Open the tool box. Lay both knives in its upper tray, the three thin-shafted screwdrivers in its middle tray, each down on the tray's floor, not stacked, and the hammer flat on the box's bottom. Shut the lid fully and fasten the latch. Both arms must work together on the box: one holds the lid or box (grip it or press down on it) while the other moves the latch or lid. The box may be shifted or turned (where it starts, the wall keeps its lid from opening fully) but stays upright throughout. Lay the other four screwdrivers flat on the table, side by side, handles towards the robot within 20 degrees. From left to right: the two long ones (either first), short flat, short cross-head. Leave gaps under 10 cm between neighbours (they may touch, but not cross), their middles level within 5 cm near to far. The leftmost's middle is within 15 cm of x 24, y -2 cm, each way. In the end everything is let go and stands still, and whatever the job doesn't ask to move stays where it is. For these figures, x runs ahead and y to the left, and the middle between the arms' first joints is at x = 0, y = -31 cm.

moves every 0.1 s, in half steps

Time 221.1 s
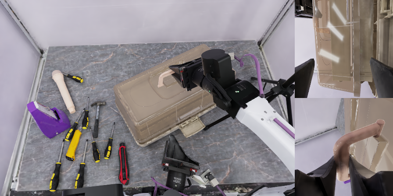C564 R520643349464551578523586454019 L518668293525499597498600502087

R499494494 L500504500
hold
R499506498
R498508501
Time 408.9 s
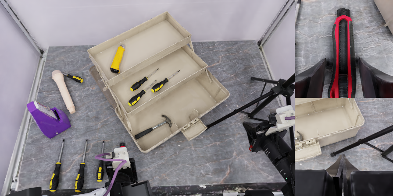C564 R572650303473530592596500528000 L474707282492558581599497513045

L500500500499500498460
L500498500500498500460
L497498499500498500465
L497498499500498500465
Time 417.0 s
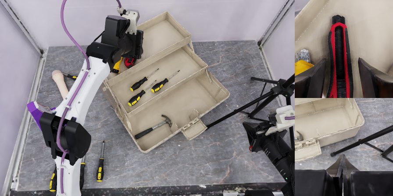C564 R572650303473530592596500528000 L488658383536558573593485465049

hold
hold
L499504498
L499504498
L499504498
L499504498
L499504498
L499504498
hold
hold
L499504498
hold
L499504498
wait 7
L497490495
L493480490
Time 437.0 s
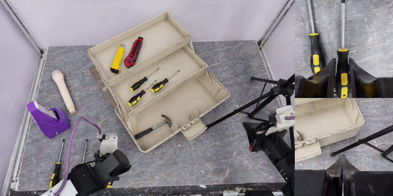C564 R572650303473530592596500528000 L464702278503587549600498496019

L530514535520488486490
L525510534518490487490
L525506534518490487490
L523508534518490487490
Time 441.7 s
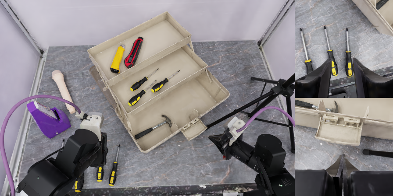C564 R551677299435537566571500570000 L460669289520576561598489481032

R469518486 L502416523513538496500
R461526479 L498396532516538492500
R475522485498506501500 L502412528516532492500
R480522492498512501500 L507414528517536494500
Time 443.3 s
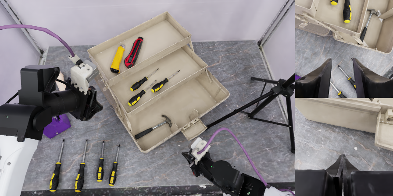C564 R527691288435539565570498571000 L462641318557563552575487435032

R472498516506508513500 L523440580530530488500
R471496518508506512500 L525444579528530489500
R468488522510506515500 L525440576531532490500
R463486524510506517500 L529432588532534489500
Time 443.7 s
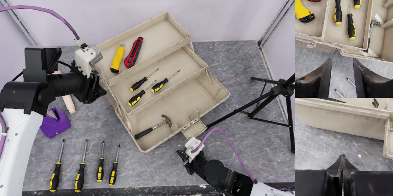C564 R523694290435536566571498571000 L465637329565558549566489426032

R460492528511504515500 L533452593530532488500
R460486532513504518500 L537470587525530488500
R465470530514504520500 L530472559523524489500
R469462533517504521500 L533480546523518491500
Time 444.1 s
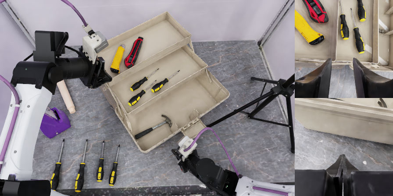C564 R519698292435535567571499570000 L468639341570556545559489420032

R472460533516502519500 L537482536523514491500
R476464534515502517500 L537482531523512491500
R481470529512502512500 L539496530516510492500
R480468523511500513500 L533508528512508492500
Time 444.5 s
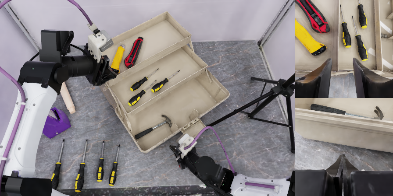C564 R517697296435530569572499569000 L472639344572552546557494418032

R480468518510498511500 L526510527508506494500
R483474515509498509500 L523506525508504494500
R486478513508498507500 L520502524508504494500
R487480511507498505500 L516498519508502494500
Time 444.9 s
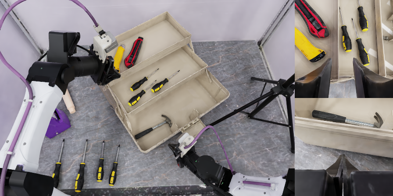C564 R516696297434527570572499569000 L474642345573551545555494417032

R489480510505500506500 L516500519506502495500
R489482510504500505500 L516502519506502495500
R491482509504500505500 L516502519507502497500
R493486508 L513500518507502497500
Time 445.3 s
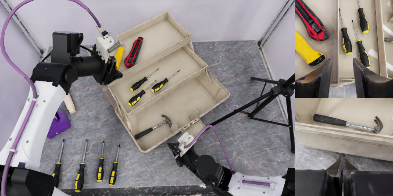C564 R515694298433525570572500569000 L476644346573551545555494417032

R495492504 L510496515507500497500
L507492514506500495500
L505492511505500496500
L505488511505502496500
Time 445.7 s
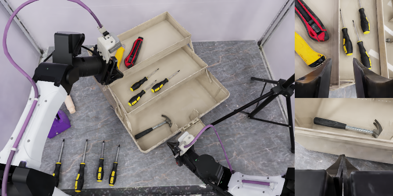C564 R515693298433524570572500569000 L476644347573551545555495417032

L505488511506502495500
L504488509505502496500
L503488507505502496500
L504490503
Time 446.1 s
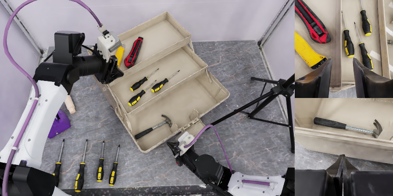C564 R515693298433524570572500569000 L476644348573550546556496417032

L503492501
L502492499
L502494499
L502494499
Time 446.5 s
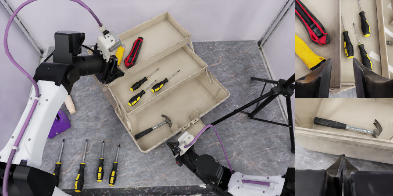C564 R515693298433524570572500569000 L477644348574549546555495416032

L502494499
L500496500
L500496500
L498496501
L500496500
hold
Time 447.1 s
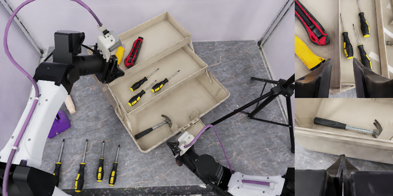C564 R515693298433524570572500569000 L477643348575549546554495416032

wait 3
L504506503
L506512508
R499500503 L513524514
R498500505 L516536519
R498500505 L518540518
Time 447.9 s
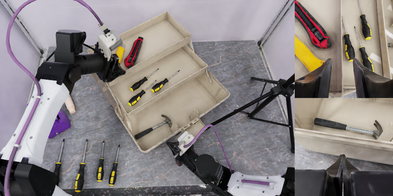C564 R514693298433524570572500569000 L478644350575547546554496416032

R497502508 L515546513
R498502510 L508550507
R497502512 L504550505497496504500
R497500512 L502548504497496504500
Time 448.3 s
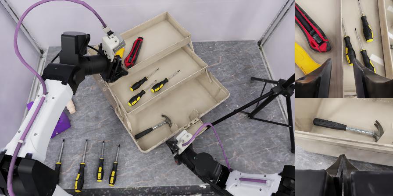C564 R514694299433525570572500569000 L480647351576547546554496416032

R496496511 L502544504497496504500
R496494511 L501540502497496504500
R494494512 L499540503497496504500
R498496510 L498538501495496504495
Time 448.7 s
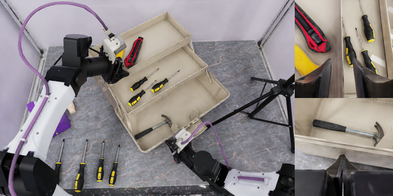C564 R513694300433526570572500570000 L480650352576546546554496416032

R499496507 L497534499495496504495
R499492507 L497530499496496506500
R499490507 L497530499495496504500
R499490507 L498532496495496504500
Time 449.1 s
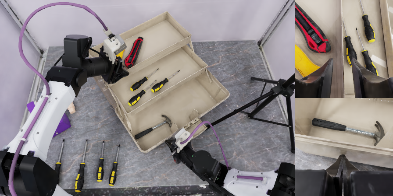C564 R513695300433526569572500570000 L480650352576546546554496416028

R499490507 L498530496495496504500
R499490507 L498526496495496504494
R499490507 L497512499497498504494
R498490505 L498502501501498502495
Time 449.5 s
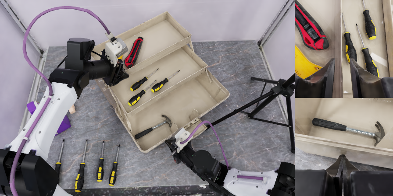C564 R513695300432526569571500570000 L480654351574548546555495417022

R498490505
R498490505
R498492505
R498492505 L500496500500500500479
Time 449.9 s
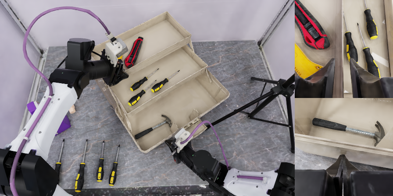C564 R513695300432526569571500570000 L480654352574549547555496417018

R498492505 L499498498500500500479
R498492505 L501498497500500500486
R499492503 L501498497
R499494503
R499494503
R499494503
R499494503
R499494503
R499494503
R499494503
R499494503
R499494503
R499494503
R499494503
R499494503
R499494503
R499494503
R499494503 L502496495
R499496503 L505492491
R501496502 L510486484
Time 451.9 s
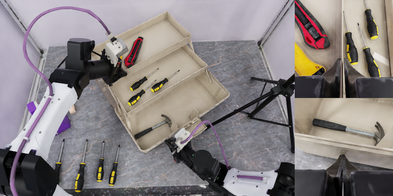C564 R513694301432526569571500570000 L480654352573549547556497417003

R501496502 L515478475
R501496502 L521472465
L528464456
L538456440497504495498
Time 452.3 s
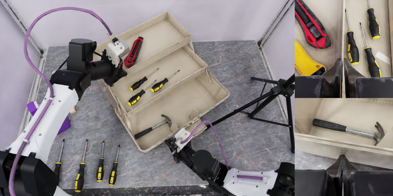C564 R513694301432526569571500570000 L480654352571550550558500419003

L547450427495506494498
R501496502 L554448414494508492498
R499494503 L561450409494510492498
R499494503 L562460406494510492498
